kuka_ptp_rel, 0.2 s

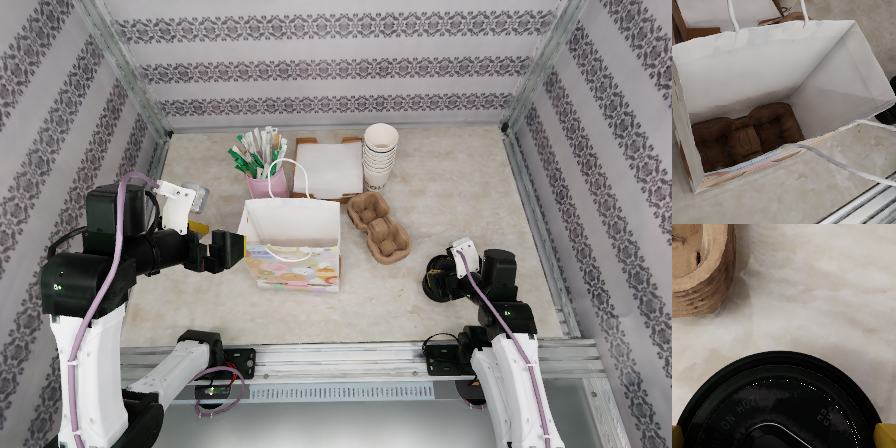R joints -2 23 20 -41 -18 -16, 194 -263 101, 70 27 -67, 36 -93 0, 69. L joints -8 54 95 -87 28 -1, 149 203 372, 54 -54 -64, -43 -84 34, 93. Camera -161 0 948, 50 1 -87, -1 -100 -1

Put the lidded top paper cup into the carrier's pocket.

R: PTP_REL {A1 5.12, A2 9.82, A3 7.15, A4 3.34, A5 3.98, A6 3.71}
R: GRIP(64.2)
